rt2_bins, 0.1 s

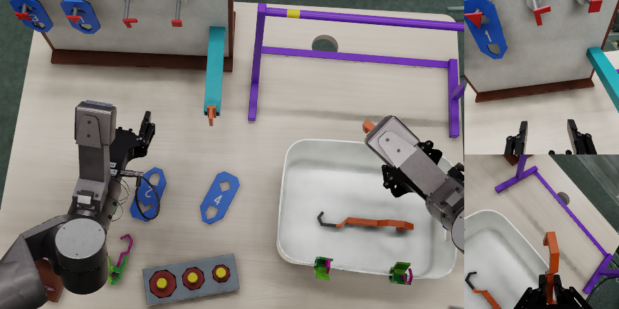R 384 -215 155, 60 24 -76, 67 -67 32, 11. L 421 193 137, 88 -6 -46, -9 -100 -3, 54. Camera 124 9 975, 28 2 -96, 7 -100 0

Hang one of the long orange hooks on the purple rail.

0 133 122 135 137 119 119 255 121 122 125 134 138 123 57
